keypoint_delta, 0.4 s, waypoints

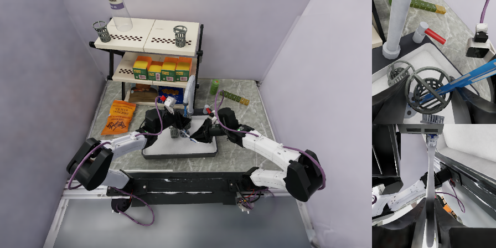R 48 684 331, -86 47 17, 41 86 -30, 13. L 9 685 443, 75 16 64, 63 -44 -64, 57. Camera 864, 2 86 51, 100 -2 0

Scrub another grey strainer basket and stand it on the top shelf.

R492496507505505502493483511 L501499501476518523529482471
